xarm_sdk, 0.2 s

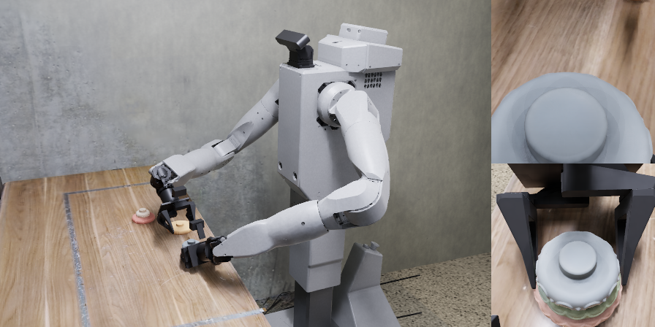R 577 110 83, -14 81 -57, 99 17 0, 79. L 568 173 15, 18 -86 -48, -98 -21 0, 73. Base. Camera 1016 1689 903, -36 -87 -34, -92 39 0
right.set_servo_cartesian([576.7, 109.6, 82.8, -179.7, -55.0, 99.6])
right.set_gripper_position(749)
left.set_servo_cartesian([567.5, 172.6, 14.7, -180.0, -61.5, -78.1])
left.set_gripper_position(686)
base.move(0.0, 0.0, 0.0)

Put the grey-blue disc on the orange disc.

right.set_servo_cartesian([576.9, 111.6, 81.1, -179.6, -55.0, 99.5])
right.set_gripper_position(757)
left.set_servo_cartesian([567.5, 172.6, 14.8, -180.0, -61.5, -78.1])
left.set_gripper_position(301)
